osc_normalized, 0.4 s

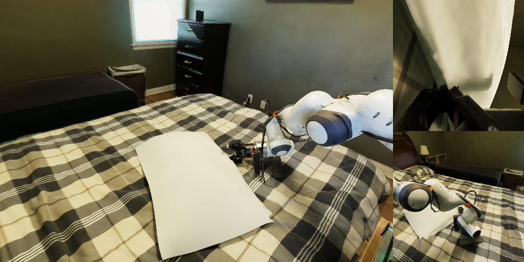R 739 -120 105, 64 74 -21, 14 15 98, 65. Camera 189 553 747, 65 -56 -51, -63 -78 6

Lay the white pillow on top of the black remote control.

[0.001, 0.000, 0.002, 0.003, 0.000, -0.001, 0.89]
